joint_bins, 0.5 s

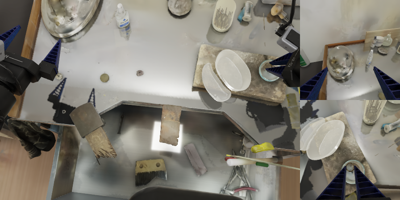R joints -51 -59 20 -78 -90 85 -135, 477 -240 68, 20 54 -82, 90 -43 -6, 20. L joints 8 41 29 -135 58 48 91, 443 323 194, 94 -25 -23, -25 -97 2, 103. Camera 154 12 861, 24 6 -97, 12 -99 -3

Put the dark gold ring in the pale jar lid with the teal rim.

143 123 124 116 131 117 124 17 128 128 128 128 128 128 128 255
